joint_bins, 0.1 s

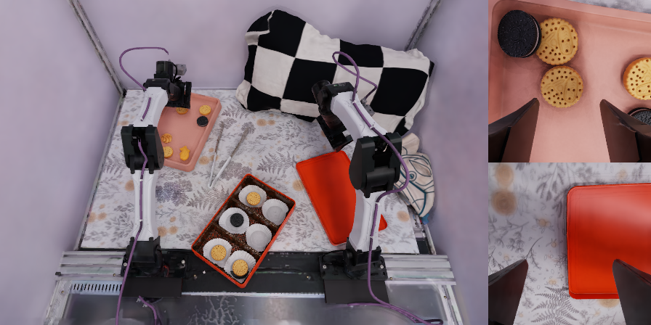R joints 11 120 106 -73 30 82, 413 -281 122, 14 -48 -87, -95 -30 1, 89. L joints 0 150 139 -42 7 5, 619 287 67, 60 -11 -79, -15 -99 3, 61. Camera -180 6 971, 50 2 -86, 1 -100 -2

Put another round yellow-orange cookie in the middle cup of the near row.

128 128 128 128 128 128 255 128 128 127 128 128 128 176
